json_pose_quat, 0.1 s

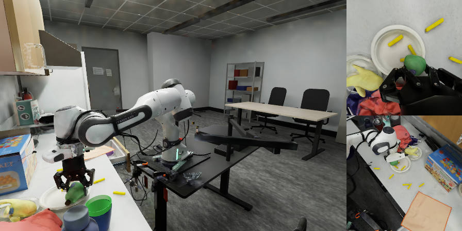R 652 145 164, 0 0 -100, -84 55 0, 58. Camera 811 850 612, -68 -70 -21, -71 70 0
{"arm": {"position": [0.652, 0.145, 0.164], "rotation": [0.000, -0.474, 0.880, 0.000], "gripper": 0.058}}

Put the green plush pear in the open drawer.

{"arm": {"position": [0.651, 0.144, 0.182], "rotation": [-0.003, -0.474, 0.881, 0.000], "gripper": 0.018}}
